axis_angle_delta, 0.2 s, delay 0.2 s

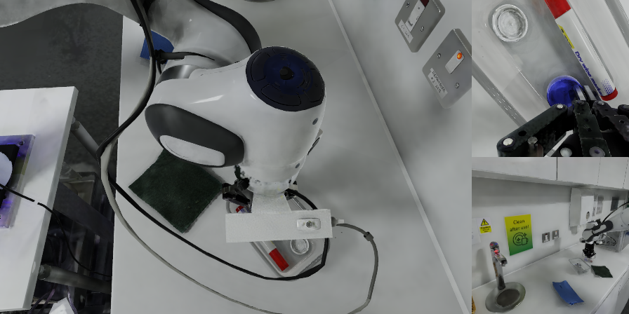R 648 -169 19, -1 -1 -100, -100 3 1, 5. Camera 598 -340 555, 3 45 -89, 100 -7 0

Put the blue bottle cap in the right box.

position: 0.4 0.2 0.1; rotation: 0.46 -0.54 0.70 1.4; gripper: 2.0
